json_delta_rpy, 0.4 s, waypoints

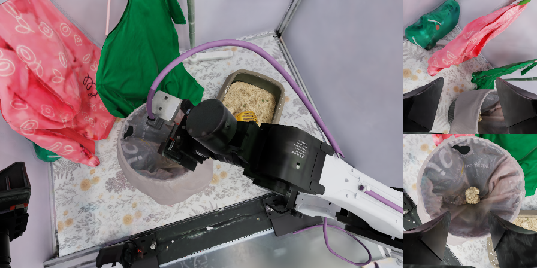R 260 18 345, 50 62 -61, 78 -63 0, 61. L 241 334 415, 89 35 -30, 46 -65 61, 87. Camera 144 -1 767, 26 -7 -96, -27 -96 0

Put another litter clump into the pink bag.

{"right": {"position": {"x": -1.6, "y": -3.1, "z": 9.1}, "rotation": {"roll": 1.8, "pitch": -1.3, "yaw": 0.0}}, "left": {"position": {"x": 0.3, "y": 0.5, "z": 0.2}, "rotation": {"roll": 0.6, "pitch": -0.3, "yaw": 0.2}}}
